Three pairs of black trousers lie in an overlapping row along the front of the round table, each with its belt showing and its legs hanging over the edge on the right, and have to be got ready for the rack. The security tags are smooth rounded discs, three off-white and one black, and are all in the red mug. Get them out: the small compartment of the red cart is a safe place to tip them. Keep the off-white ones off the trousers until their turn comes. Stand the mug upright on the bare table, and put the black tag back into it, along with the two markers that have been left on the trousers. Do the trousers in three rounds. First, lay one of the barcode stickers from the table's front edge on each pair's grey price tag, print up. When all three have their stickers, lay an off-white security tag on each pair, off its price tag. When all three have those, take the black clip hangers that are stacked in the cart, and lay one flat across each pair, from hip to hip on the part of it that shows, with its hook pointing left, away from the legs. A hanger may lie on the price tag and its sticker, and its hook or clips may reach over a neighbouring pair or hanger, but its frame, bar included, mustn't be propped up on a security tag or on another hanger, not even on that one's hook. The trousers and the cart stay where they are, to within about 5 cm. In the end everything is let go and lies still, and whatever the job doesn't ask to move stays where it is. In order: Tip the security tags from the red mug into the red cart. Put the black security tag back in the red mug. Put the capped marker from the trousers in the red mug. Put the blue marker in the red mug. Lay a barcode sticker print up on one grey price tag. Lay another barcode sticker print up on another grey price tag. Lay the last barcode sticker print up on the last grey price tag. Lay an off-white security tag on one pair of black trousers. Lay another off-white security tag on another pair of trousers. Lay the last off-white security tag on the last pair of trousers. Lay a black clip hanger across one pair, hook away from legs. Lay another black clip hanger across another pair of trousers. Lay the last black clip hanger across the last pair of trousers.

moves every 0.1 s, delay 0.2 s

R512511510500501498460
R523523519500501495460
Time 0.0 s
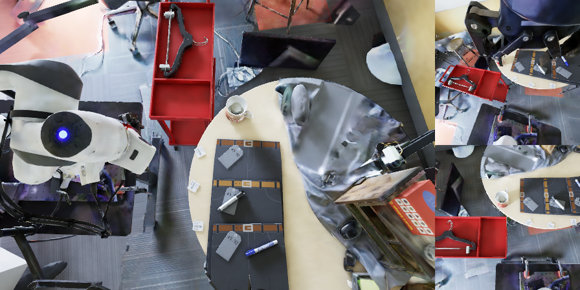C576 R446683295508598520479482596088e322629296

R537538532500502492460
R545548543501503491460
R549553547501504491460
R549555547501504490468
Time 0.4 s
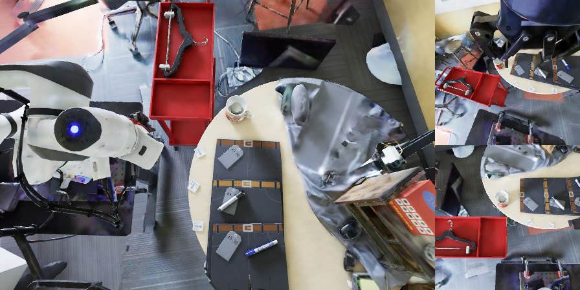C576 R455691301515597519478485596054e325627297

R549556546502504490479
R548557545502504490489
R547558543502504491500
R547559542502504491500
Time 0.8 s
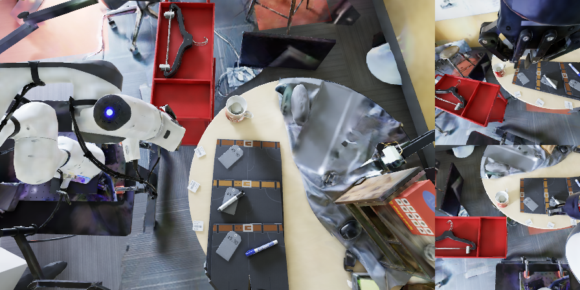C576 R470708314527595518479487597022e336624298

R547561542502504491500
R548562541502504491500
R548564540502504492500
R548565540502504492500
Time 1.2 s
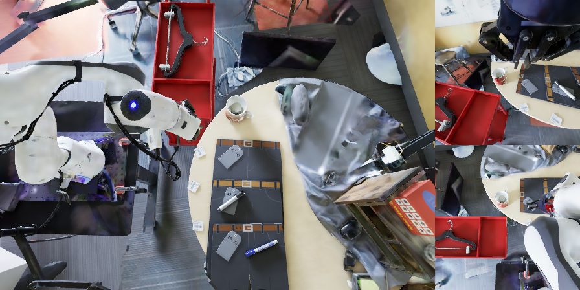C576 R484726325537591518481488597022e353622301

R549566539501503491500
R552566539500502491500
R553567538500501491500
R554569537500501491500
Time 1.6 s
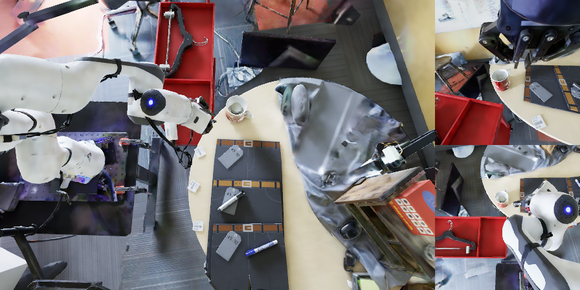C576 R495745337546587518484488598022e377625308

R552565532501502492500
R550561527501502493500
R538541516502502495500
R527523510501501497500
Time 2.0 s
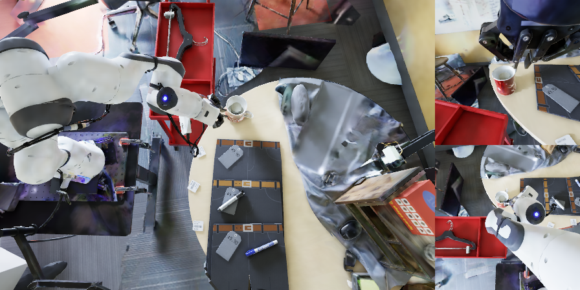C576 R506764347553583517484490598022e400635313

R518506505
R513496503
R509493502
R506495501
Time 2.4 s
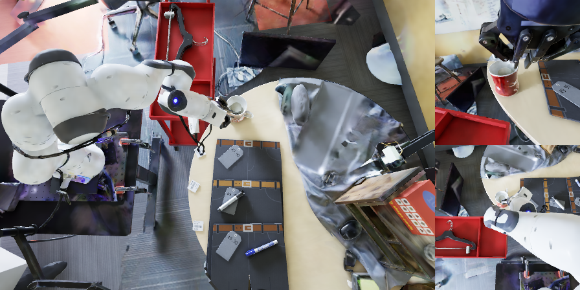C576 R512771349554582517486489598022e410643313

R504497500
R502499500
R500500499
hold
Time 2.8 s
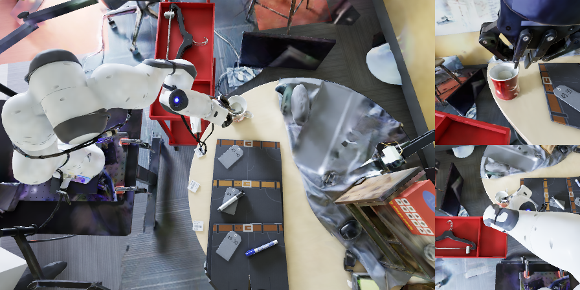C576 R513769349555582517484490598022e410643313

hold
hold
R505509502
R509516504
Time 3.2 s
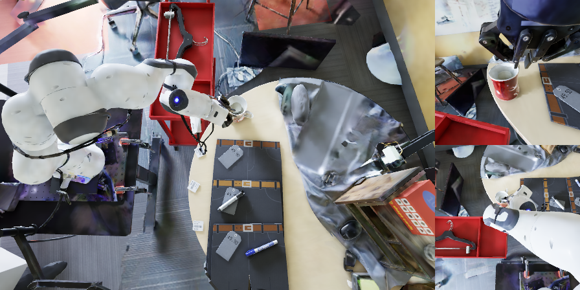C576 R513769349555582517485490598022e411644313

R512522506
R513523506
R512518505
R511514506
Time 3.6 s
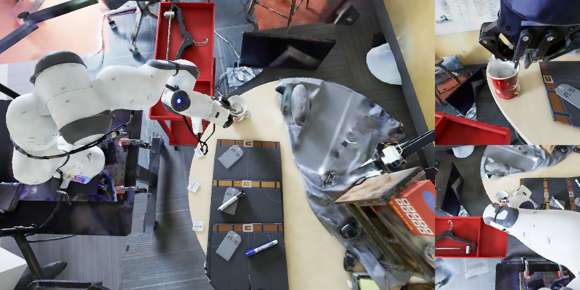C576 R515774350554582517485489598022e413646313

R510511506
R510509506
R509509506
R509510505
